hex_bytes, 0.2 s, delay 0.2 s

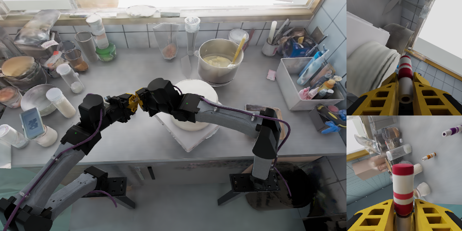R -132 600 450, -72 44 54, 20 87 -45, 19. L -151 596 435, 58 27 77, -18 -88 45, 15. Camera 882, 0 85 52, 100 0 0

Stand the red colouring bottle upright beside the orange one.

7FB8037FD7F97EA7F797D7FE7FD7FA8057F6801F4D
